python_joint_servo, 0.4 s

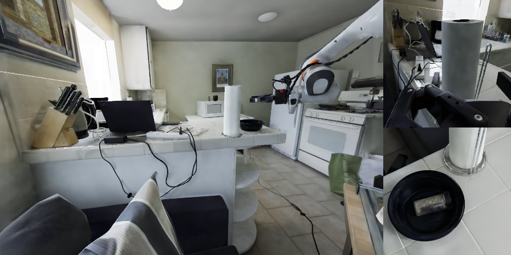R joints -14 -19 -14 -151 121 128 31, 543 -128 211, 96 27 -7, 27 -96 7, 87. Camera 228 683 251, 66 -71 -22, -74 -67 -4
arm.servo_j([-0.245, -0.328, -0.236, -2.641, 2.111, 2.242, 0.533])
arm.gripper.move(0.087)

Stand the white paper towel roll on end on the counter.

arm.servo_j([-0.235, -0.273, -0.239, -2.666, 2.241, 2.158, 0.414])
